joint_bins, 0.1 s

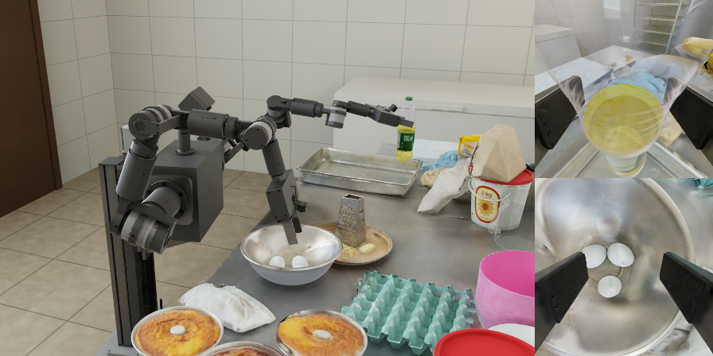R joints 69 92 85 73 5 70 -3, 475 -300 149, 27 -1 -96, -2 -100 0, 62. L joints -42 49 50 -67 -58 37 -74, 797 621 245, 87 39 -29, 41 -91 0, 68. Torso joints 377. Base. Head 0 44. Camera 658 -1647 806, -18 92 -34, 98 19 0

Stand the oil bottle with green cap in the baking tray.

128 128 128 128 128 128 128 182 130 127 128 126 133 129 123 171 128 128 128 128 128 128
